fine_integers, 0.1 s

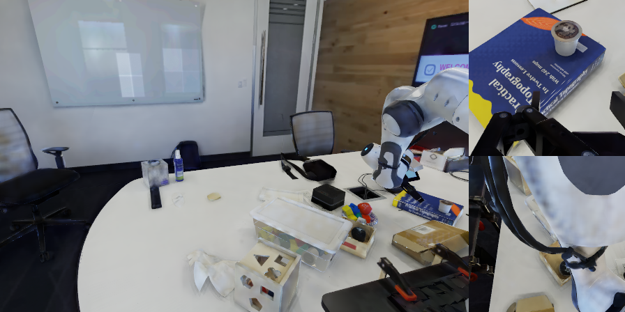R 540 -475 115, -25 -74 -62, -92 38 -9, 77. Camera -151 621 662, 89 -29 -35, -30 -95 1
54028,-47470,11500,12602,-19782,7103,7726

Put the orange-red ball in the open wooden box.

54079,-42778,12198,11641,-21482,5930,7679
